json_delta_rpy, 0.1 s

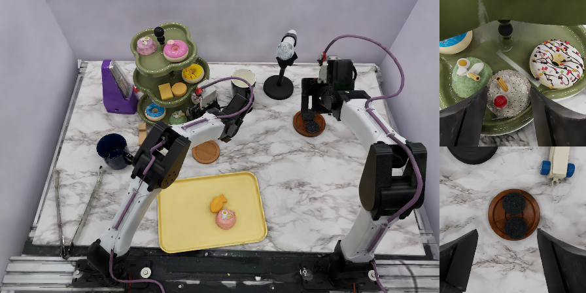R 477 -276 131, 71 4 -71, 5 -100 0, 75. L 515 101 38, 71 65 -28, 68 -74 -1, 53. Camera -165 16 955, 51 0 -86, 1 -100 0

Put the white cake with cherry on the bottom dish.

{"left": {"position": {"x": 0.2, "y": -0.2, "z": -1.6}, "rotation": {"roll": -0.1, "pitch": 0.2, "yaw": 0.0}, "grip": 0.22}}
